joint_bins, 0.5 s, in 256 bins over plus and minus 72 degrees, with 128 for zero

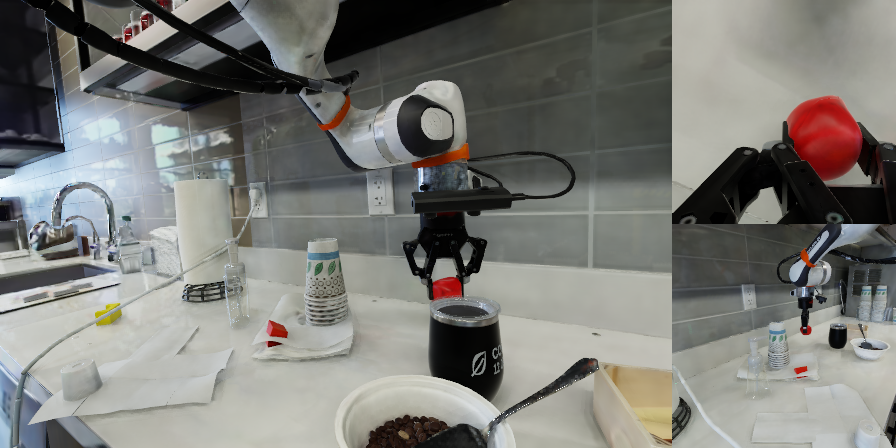R joints 6 27 -11 -102 5 127 -47, 651 -48 87, 0 -2 -100, -63 78 -1, 42. Camera 130 -317 268, 70 71 -9, 71 -71 -6

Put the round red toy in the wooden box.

111 126 128 129 127 125 88 8
